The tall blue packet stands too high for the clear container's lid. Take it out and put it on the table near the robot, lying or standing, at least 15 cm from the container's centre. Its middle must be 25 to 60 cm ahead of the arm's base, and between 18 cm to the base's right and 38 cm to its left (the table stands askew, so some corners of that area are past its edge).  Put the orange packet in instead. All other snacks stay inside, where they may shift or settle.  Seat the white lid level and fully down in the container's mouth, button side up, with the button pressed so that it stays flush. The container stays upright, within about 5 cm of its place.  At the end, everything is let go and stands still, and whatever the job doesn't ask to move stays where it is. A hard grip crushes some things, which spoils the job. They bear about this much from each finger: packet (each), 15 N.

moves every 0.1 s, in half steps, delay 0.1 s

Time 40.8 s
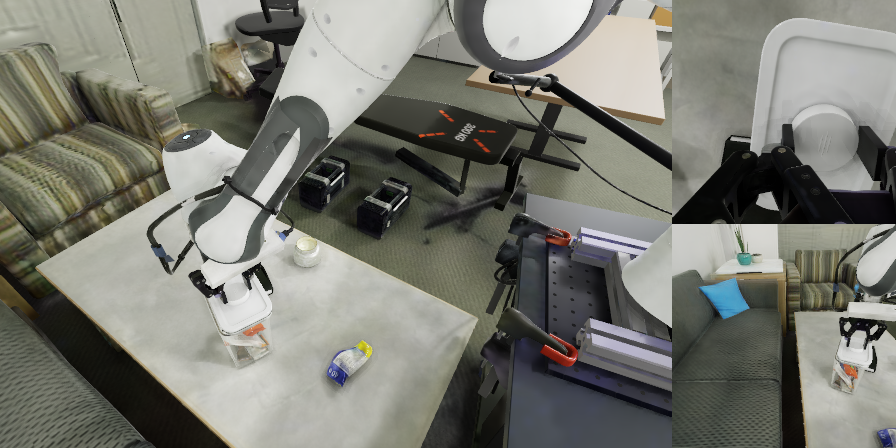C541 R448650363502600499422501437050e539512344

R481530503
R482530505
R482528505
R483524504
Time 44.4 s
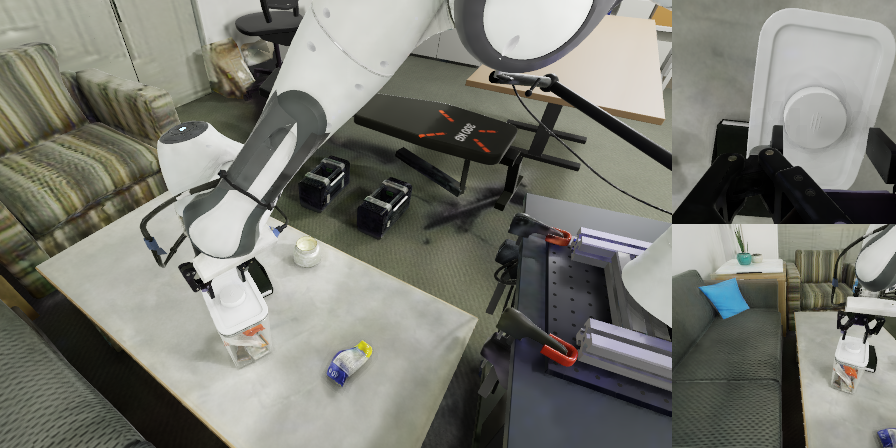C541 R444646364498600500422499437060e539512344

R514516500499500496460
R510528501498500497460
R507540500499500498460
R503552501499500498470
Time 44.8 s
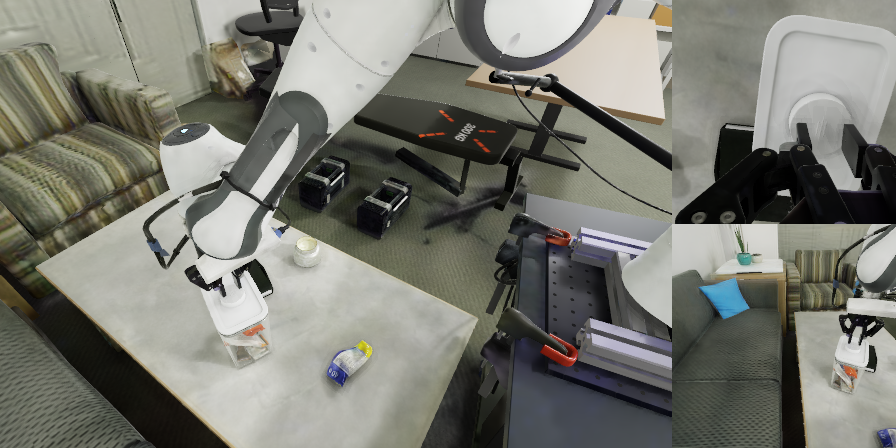C541 R446648364500600500422500437020e539512344

R498556501499500498480
R491558504500500500490
R488546503
R489540502
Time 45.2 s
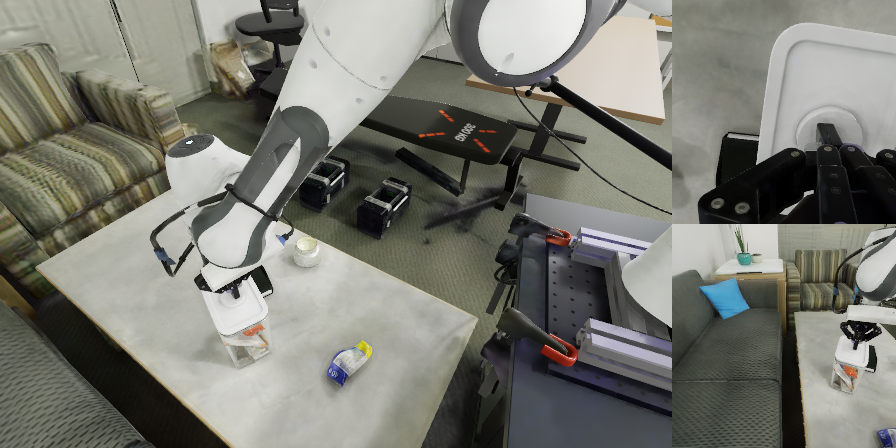C541 R447653364501600500422501437000e539515344

R489534502
R491528501
R492506503
R492482503
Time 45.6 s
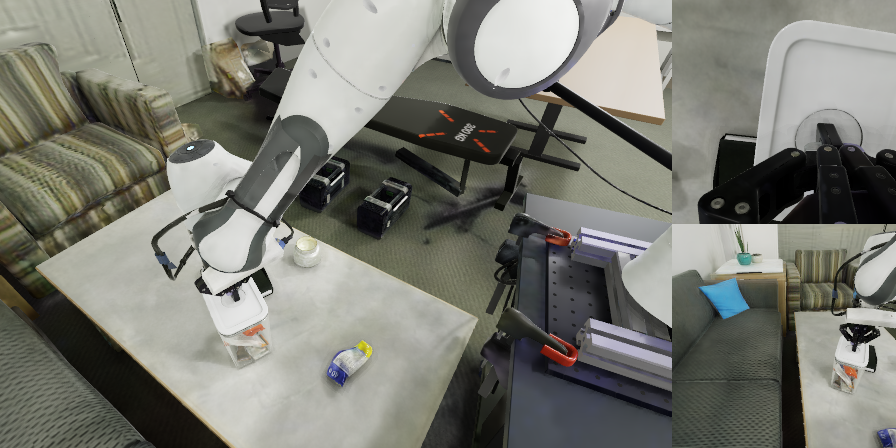C541 R447654364500600500422500437000e539517344

R498444494
R503406486
R514390471500500500540
R529386457499500498540
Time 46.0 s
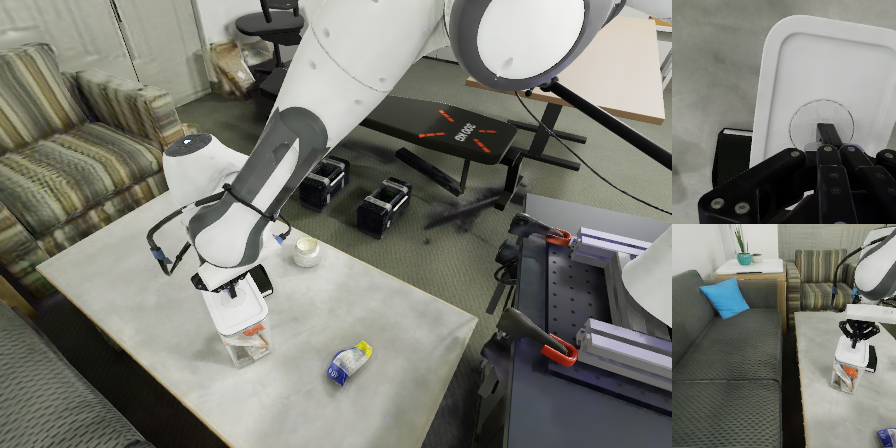C541 R445648363499600500422500437003e539512343

R538406453499502498540
R541428458499502498540
R536454471499502498540
R526470485500502500540
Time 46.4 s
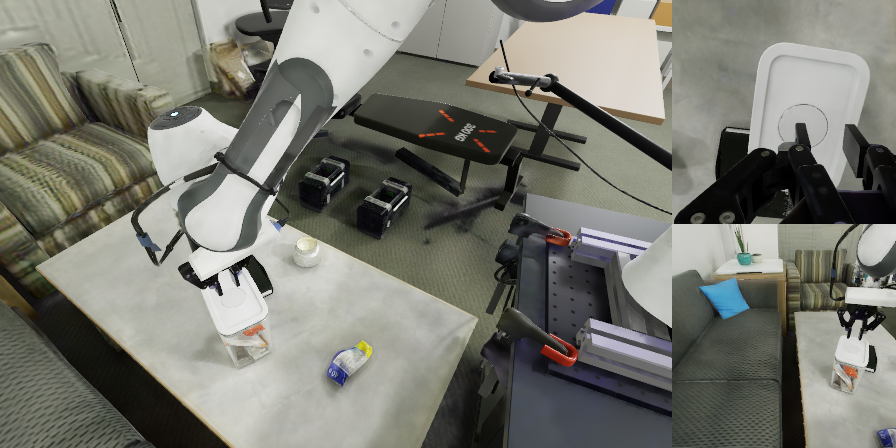C541 R448638357500600500423500437040e540501341

R516480494500502500540
R509484499499502503538
R504484499499502503528
R502482499499502503519
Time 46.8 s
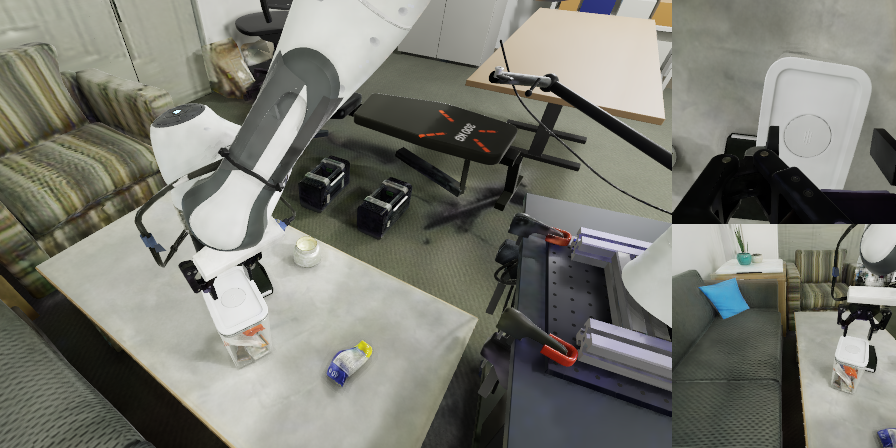C541 R450637357501600500422501437078e541498341

R501482497499502503510
R501486497
R501492497
hold
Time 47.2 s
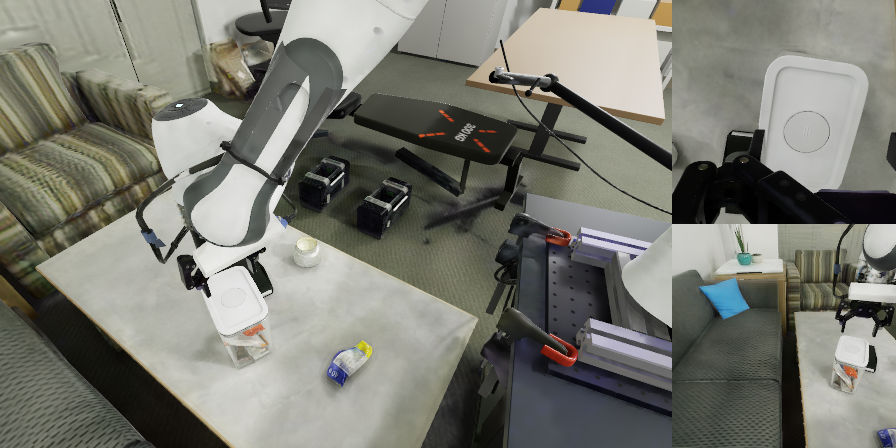C541 R450635357500600500422500438087e541496341

hold
R499504498
R499504498
R497504499
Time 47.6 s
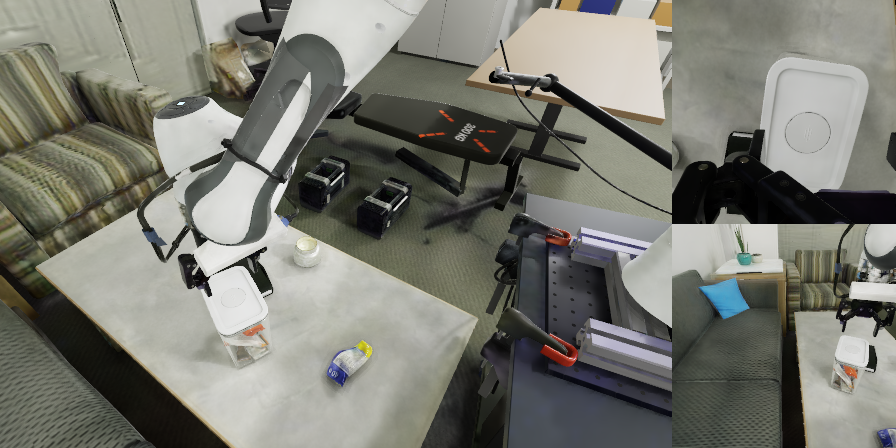C541 R451635357500600500422500438087e541496341

R497502499
R497502499
R497502499
R497502499
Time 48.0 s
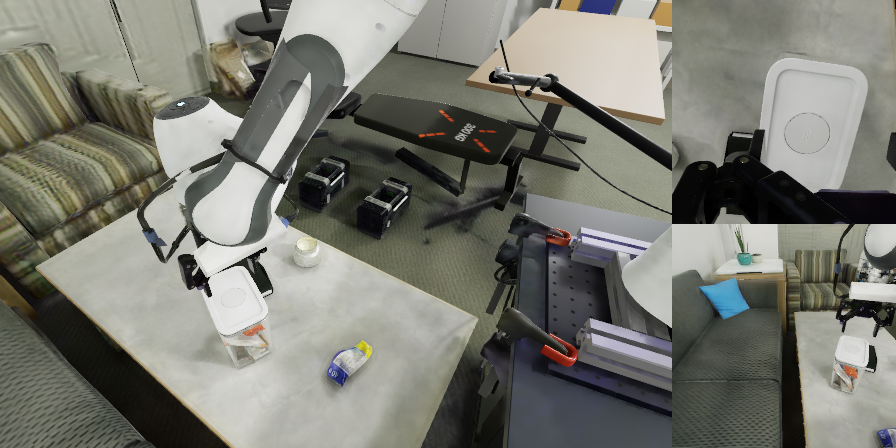C541 R451635356500600500422500438087e541496341

R498502501
R497502502
R497502502
R497502502
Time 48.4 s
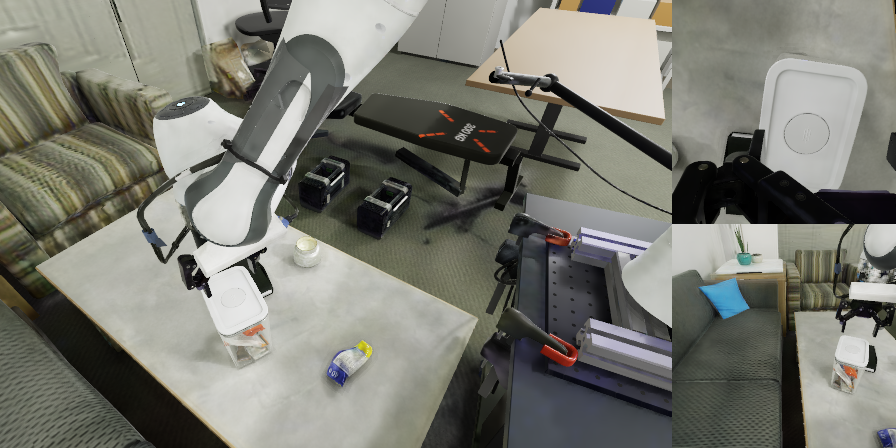C541 R451635356500600500422500438087e541496341

R497502502
R497502502
R497502502
R497502502
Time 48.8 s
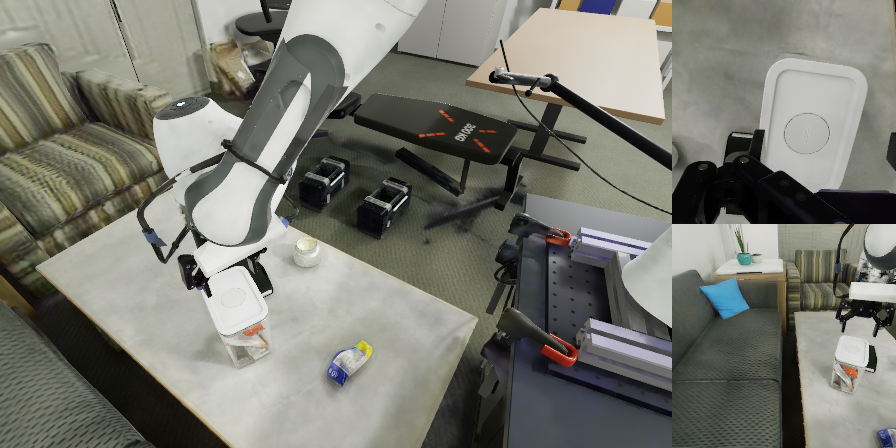C541 R451635356500600500422500438087e541496341

done
